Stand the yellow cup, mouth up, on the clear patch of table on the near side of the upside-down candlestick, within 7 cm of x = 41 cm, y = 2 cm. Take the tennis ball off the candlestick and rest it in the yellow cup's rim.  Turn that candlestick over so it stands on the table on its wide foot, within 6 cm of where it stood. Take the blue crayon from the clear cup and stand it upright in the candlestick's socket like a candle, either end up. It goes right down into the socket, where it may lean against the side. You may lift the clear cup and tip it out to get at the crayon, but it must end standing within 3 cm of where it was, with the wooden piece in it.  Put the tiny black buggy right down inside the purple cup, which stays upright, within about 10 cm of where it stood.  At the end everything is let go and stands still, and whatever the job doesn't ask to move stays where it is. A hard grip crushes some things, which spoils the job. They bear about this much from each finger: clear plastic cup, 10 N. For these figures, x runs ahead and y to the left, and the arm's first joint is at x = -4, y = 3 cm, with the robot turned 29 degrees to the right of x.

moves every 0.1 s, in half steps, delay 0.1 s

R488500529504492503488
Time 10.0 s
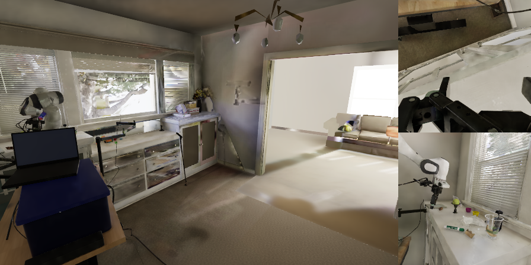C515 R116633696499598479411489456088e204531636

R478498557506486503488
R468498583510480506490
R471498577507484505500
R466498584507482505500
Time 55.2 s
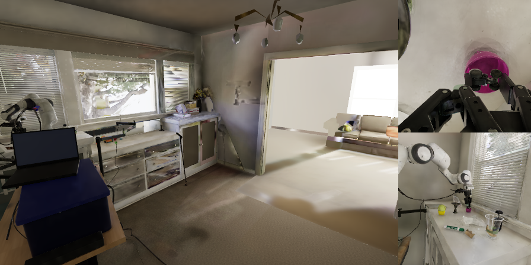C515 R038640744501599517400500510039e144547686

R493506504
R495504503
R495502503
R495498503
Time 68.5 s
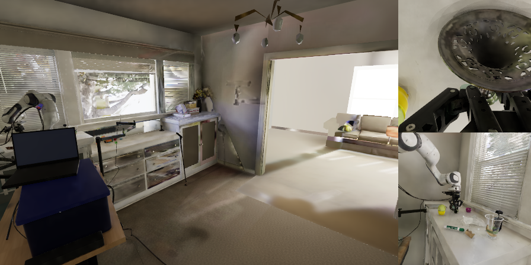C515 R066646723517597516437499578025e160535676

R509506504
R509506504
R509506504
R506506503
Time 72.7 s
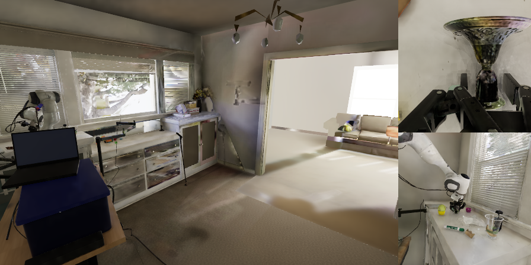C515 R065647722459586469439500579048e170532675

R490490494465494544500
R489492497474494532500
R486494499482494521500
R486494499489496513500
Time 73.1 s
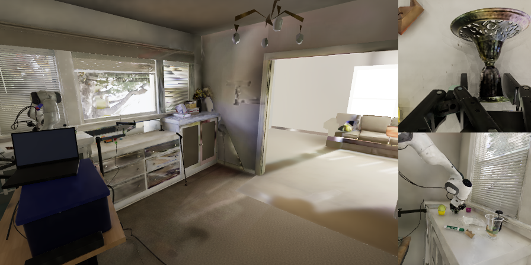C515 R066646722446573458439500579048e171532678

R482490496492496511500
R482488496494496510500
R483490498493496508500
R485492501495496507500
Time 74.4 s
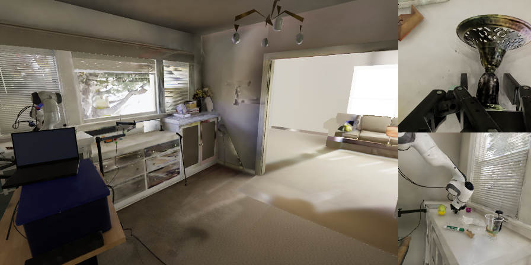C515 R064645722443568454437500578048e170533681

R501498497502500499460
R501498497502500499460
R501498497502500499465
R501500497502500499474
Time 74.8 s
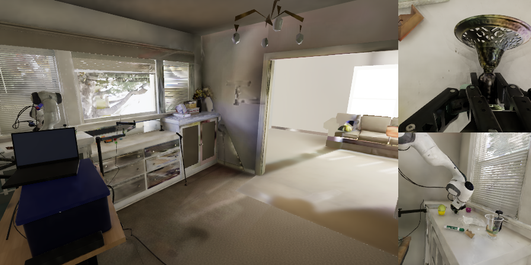C515 R064645722443568454437500578025e170533681

R501500497502500499475
R501500497502500499475
hold
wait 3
R503486501511500487490
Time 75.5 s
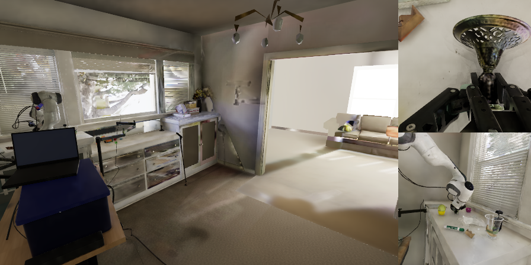C515 R064645721443568454437500578025e170533680

R505472502522500474490
R505458502530502463490
R501446502535502459490
R498444501535504459490
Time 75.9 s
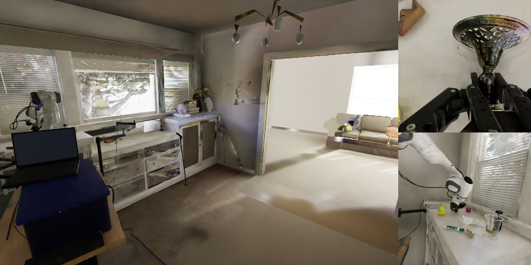C515 R065642721452578460436500577025e171532676

R500450504535504459490
R500464509535504459490
R500474513534504457490
R500484513532504458490
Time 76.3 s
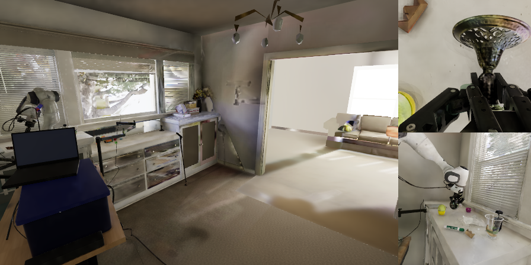C515 R065635721470593477436499577025e173530669

R499488512531504456490
R499488512529504457490
R497490511529504457490
R493492513529504457490
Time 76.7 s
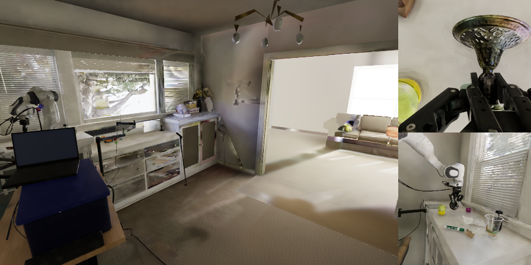C515 R067632721491599495436498577025e172530667

R491496516529504457490
R489498517529504457490
R487500518531504456490
R487506518531504456490
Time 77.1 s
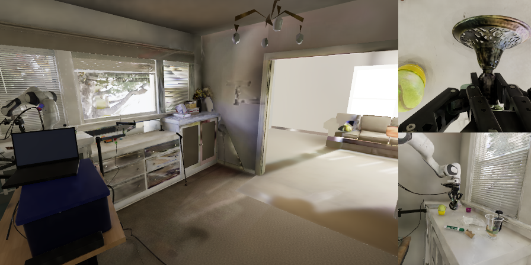C515 R068629720512598513436498576025e167531669

R485510519531506456490
R485516519531506456490
R484520520531506456490
R484522520531504456490
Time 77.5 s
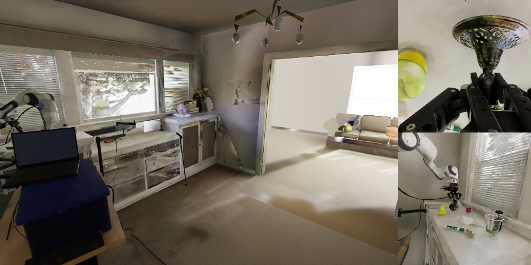C515 R069629721532590530436498576025e159535673

R483522518531504456490
R485522519531504456490
R485522519534506457490
R486524521534506457490
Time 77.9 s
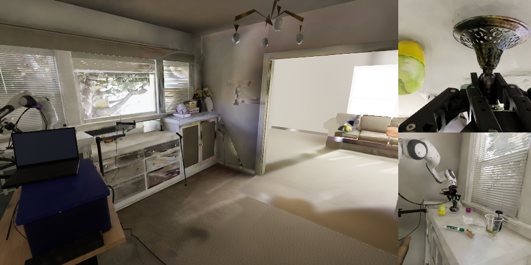C515 R069630721550575544435499576025e147542676

R486526521534506457490
R487524518524506469490
R486524517515506478490
R489522517510506485490
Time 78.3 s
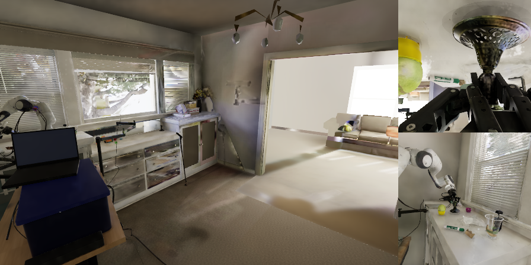C515 R068633721562558553435499576025e136550676

R493518520509506486490
R496518518509504488490
R496516514508504489490
R495514512507502492490
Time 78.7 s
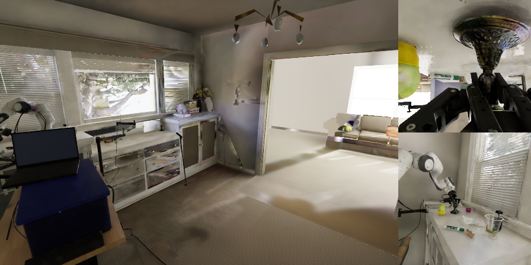C515 R068635722565553555436499577025e132554676

R495508512505502493490
R495508512503504494490
R498508513502504495490
R498508513502504495490
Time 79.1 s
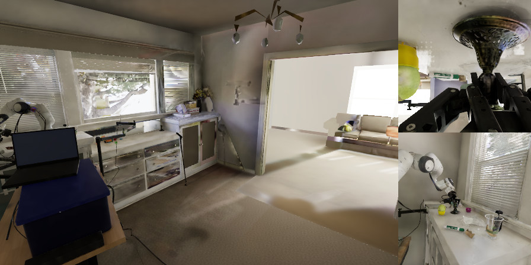C515 R067636722565552555436499577025e131555676

R498508513
R498508508
R497506504
R498506501
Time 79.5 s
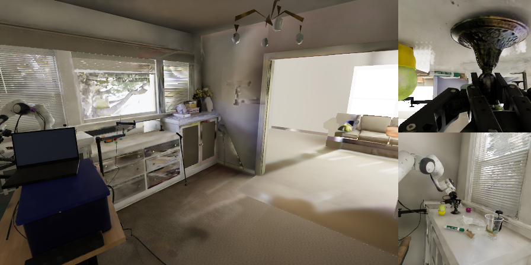C515 R067636723567550555437499578024e129557676

R497504499
R500504500
R500504500
hold
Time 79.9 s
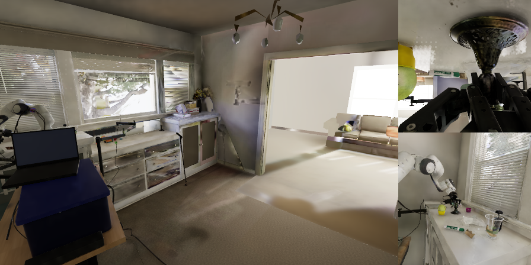C515 R067636723568549555437500578024e129558676

hold
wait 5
R500504500501500502540
R500504500501500502540
R502502499501500502540
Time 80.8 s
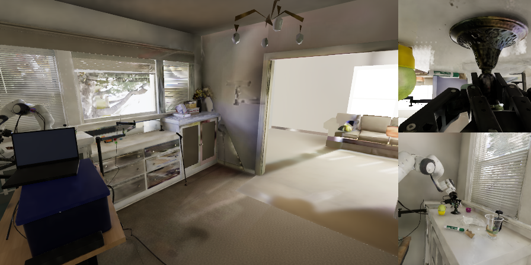C515 R067637723567550555437500577029e129558676

R504498500502500499532
R506494499502500499522
R504492500502500499513
R504492500
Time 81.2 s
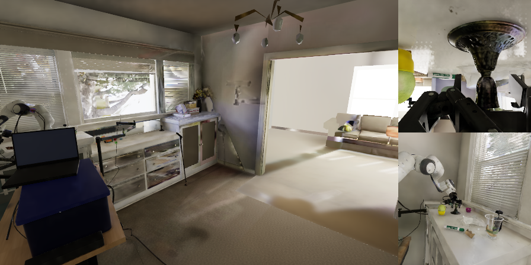C515 R066638723567550555436501577063e128558676

R504492500
R504492500
R504492500
R504492500
R504492500
R504492500
R504494500
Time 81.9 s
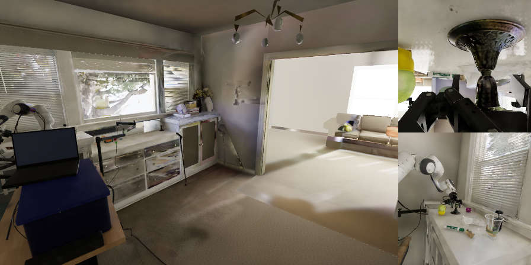C515 R067637723567550555436500577065e129558676

R502496499
hold
hold
hold
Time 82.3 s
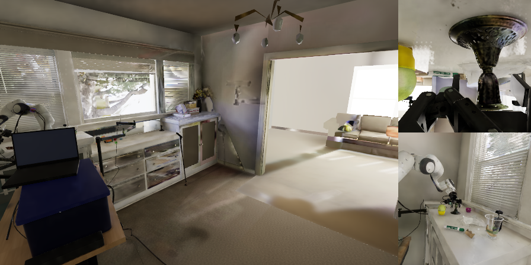C515 R067637723567550555436500577065e129557676

R498456501498502508523
R498410501497504515523
R504398507493504520521
R510404510489504522510
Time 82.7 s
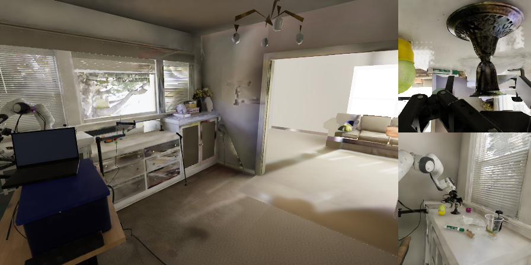C515 R067631724566551556437497577082e131555676

R529438528479504525500
R543470545474502528500
R552494563469500530500
R561502572468500533500
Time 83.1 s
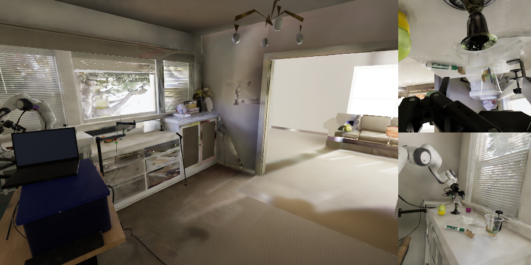C515 R070619728560561551439494579088e141546675

R557504564470498532500
R558502562470498532500
R556500558469496535500
R551498552471496534500
